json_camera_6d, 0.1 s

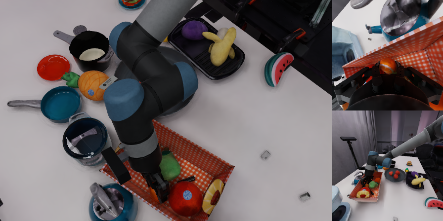R -23 195 698, 20 78 60, -52 -44 73, 44. Camera 753, 0 -45 -89
{"arm": {"position": [-0.023, 0.195, 0.698], "rotation": [-0.831, 0.458, -0.317, -0.520, -0.435, 0.735], "gripper": 0.044}}

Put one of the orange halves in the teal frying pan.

{"arm": {"position": [-0.024, 0.194, 0.695], "rotation": [-0.831, 0.458, -0.316, -0.520, -0.436, 0.735], "gripper": 0.004}}
